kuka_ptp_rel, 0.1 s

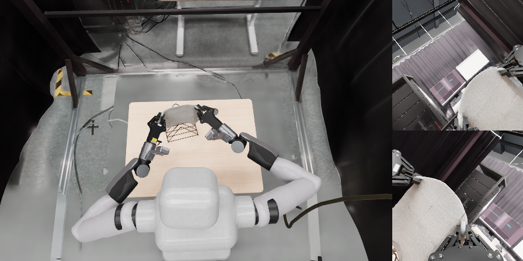R joints 34 58 -65 -113 12 -10 -18, 469 -29 381, 69 71 13, 49 -60 64, 9. L joints 15 50 25 -126 7 3 24, 436 141 381, 92 -35 17, -17 -75 -64, 9. Camera -8 6 1379, 34 -2 -94, -4 -100 1

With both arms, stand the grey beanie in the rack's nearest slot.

R: PTP_REL {A1 -0.30, A2 -0.15, A3 -0.21, A4 0.35, A5 -0.42, A6 -0.36, A7 -0.23}
R: GRIP(0.0)
L: PTP_REL {A1 0.11, A2 -0.23, A3 0.28, A4 0.57, A5 0.41, A6 -0.46, A7 0.25}
L: GRIP(0.0)
